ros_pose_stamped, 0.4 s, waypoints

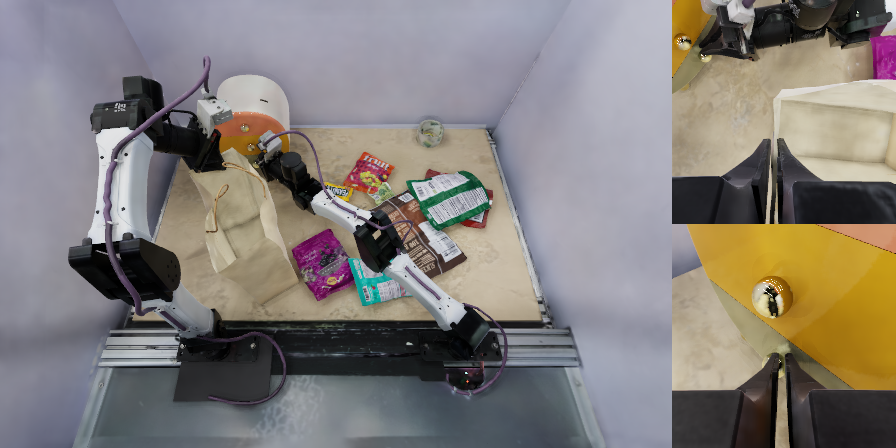R 544 252 86, 67 74 -3, 74 -67 0, 5. L 373 277 280, 42 -56 -71, -79 -61 1, 4. Camera -108 12 857, 48 0 -88, 0 -100 0
right_pose: {position: {x: 0.5442, y: 0.2519, z: 0.0860}, orientation: {x: -0.656, y: -0.292, z: -0.637, w: 0.281}}
right_gripper: {position: 0.0049}
left_pose: {position: {x: 0.3727, y: 0.2770, z: 0.2795}, orientation: {x: 0.831, y: -0.406, z: 0.338, w: 0.173}}
left_gripper: {position: 0.0041}

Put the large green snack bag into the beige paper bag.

right_pose: {position: {x: 0.5186, y: 0.2067, z: 0.0874}, orientation: {x: -0.684, y: -0.314, z: -0.615, w: 0.235}}
right_gripper: {position: 0.0051}
left_pose: {position: {x: 0.3682, y: 0.3203, z: 0.2950}, orientation: {x: 0.832, y: -0.368, z: 0.375, w: 0.179}}
left_gripper: {position: 0.0000}
